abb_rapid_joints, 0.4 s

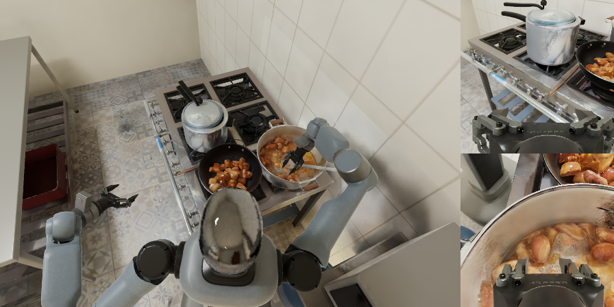R joints -130 -57 64 58 52 36 -72, 535 -271 110, -22 30 -93, 80 60 0, 49. L joints 131 -51 -111 -121 -52 34 51, 303 459 239, 76 -30 -58, -37 -93 -1, 103. Camera -139 0 1210, 57 2 -82, 7 -100 2
T_ROB_R: MoveAbsJ [-129.8,-57.2,63.9,58.0,51.6,35.9,-72.4], vmax, fine, tool0;
T_ROB_R: g_MoveTo 49.1;
T_ROB_L: MoveAbsJ [131.2,-50.5,-110.8,-121.0,-52.4,33.6,50.9], vmax, fine, tool0;
T_ROB_L: g_MoveTo 103.2;

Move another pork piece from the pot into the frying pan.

T_ROB_R: MoveAbsJ [-131.1,-57.3,63.3,61.1,49.3,34.6,-67.8], vmax, fine, tool0;
